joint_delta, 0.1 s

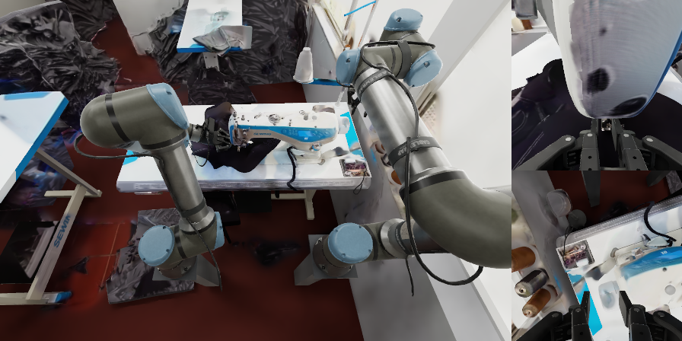R joints -83 -80 -99 -91 88 204, 432 -390 332, 0 0 -100, 30 95 0, 39. L joints -72 -119 -120 -56 33 119, 529 96 36, 3 -88 -47, -100 -4 0, 20. Camera -172 -19 928, 52 1 -85, -1 -100 -2

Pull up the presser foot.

R500500500500500500501 L497498500507499494501
